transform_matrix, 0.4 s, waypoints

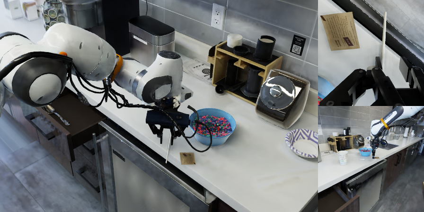R 615 -203 41, 0 0 -100, -40 92 0, 34. Camera -214 -676 884, 69 42 -59, 52 -85 0
matrix: -0.916 -0.402 -0.003 0.615 -0.402 0.916 0.003 -0.203 0.002 0.004 -1.000 0.041; gripper: 0.034

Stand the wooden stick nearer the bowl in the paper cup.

matrix: -0.916 -0.402 -0.004 0.625 -0.402 0.916 0.000 -0.205 0.003 0.002 -1.000 0.007
